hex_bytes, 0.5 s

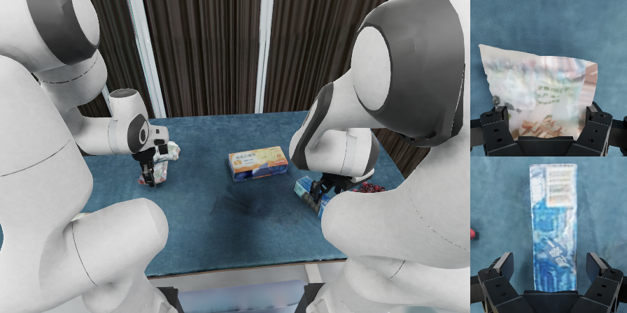R 283 673 509, 4 100 -3, -89 2 -46, 72. L -287 710 622, 2 100 -1, 23 -2 -97, 62. Camera 749, 0 70 71, 100 0 0

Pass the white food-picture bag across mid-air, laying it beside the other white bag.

7FC7FA7F48048057FE2848057FD7FC7FE8077F6436
